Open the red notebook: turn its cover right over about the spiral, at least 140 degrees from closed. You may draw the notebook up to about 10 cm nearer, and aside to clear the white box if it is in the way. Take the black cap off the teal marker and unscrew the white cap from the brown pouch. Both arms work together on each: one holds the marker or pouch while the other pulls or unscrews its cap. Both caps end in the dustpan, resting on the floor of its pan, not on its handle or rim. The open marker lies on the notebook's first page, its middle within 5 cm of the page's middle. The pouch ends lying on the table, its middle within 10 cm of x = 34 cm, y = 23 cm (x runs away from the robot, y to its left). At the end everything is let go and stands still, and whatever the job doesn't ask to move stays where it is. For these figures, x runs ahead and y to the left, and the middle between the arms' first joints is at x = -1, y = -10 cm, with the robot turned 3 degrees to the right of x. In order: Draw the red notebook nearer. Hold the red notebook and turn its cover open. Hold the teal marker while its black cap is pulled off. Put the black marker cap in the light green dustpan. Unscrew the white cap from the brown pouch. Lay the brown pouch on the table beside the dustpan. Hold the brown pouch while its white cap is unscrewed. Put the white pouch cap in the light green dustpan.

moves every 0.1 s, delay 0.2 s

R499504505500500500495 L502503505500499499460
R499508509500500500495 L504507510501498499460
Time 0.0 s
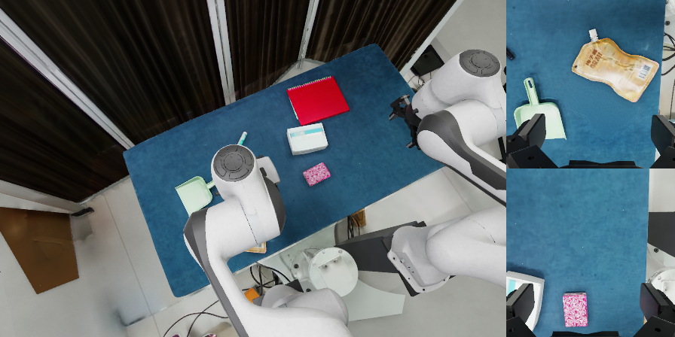C573 R606710340502600502542501409085e655628230 L493709290500600501541501409085e540628180

R498518520499501501500 L508515521502496497460
R497527529 L513524532503493496460
R499526526 L513525528502494496460
R499529530497501500500 L515530532501494495460
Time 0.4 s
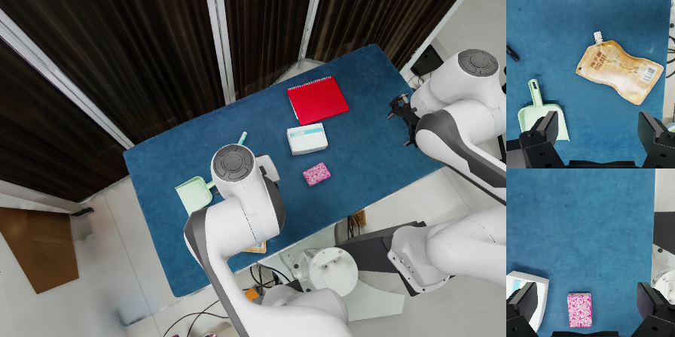C573 R605711342501600504542503409080e654627232 L493710293500600504543503410061e540627182

R499530534497500501500 L517531534501493494460
R498531538 L518533538502492494461
R498533541497500501500 L519534541502491494470
R497535542497501501500 L519535543502491494478
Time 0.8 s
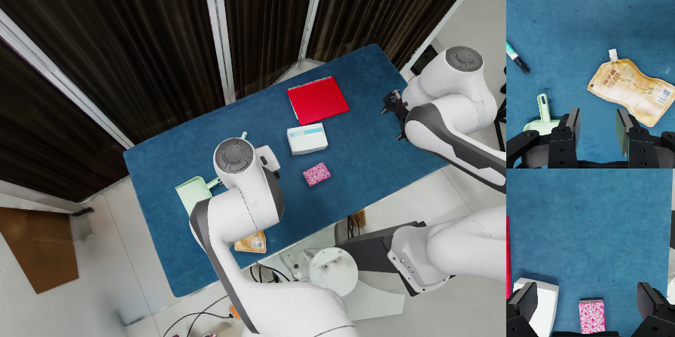C573 R604718349500600503540503408080e650623240 L495715300503600507547504412030e537624188

R496536542497501501500 L519534543502491493487
R496536542497501501500 L518533544502491493500
R495536542496500502500 L518533545503491493500
R495536542496500502500 L518533546503491494500
